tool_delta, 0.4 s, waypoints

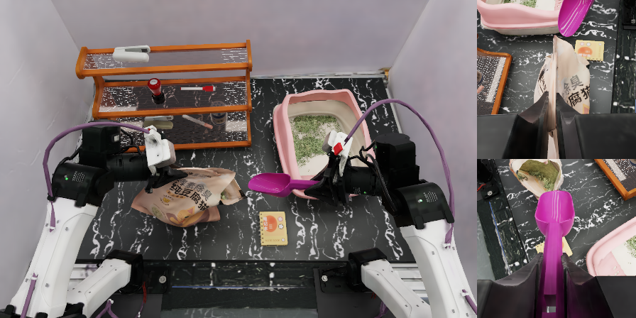R 158 662 321, -85 42 32, 39 10 92, 20. L -133 645 349, 89 38 25, 21 15 -97, 6. Camera 934, -1 86 51, 100 1 0

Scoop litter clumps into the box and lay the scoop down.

R494496516514509499480 L487504507497497500494
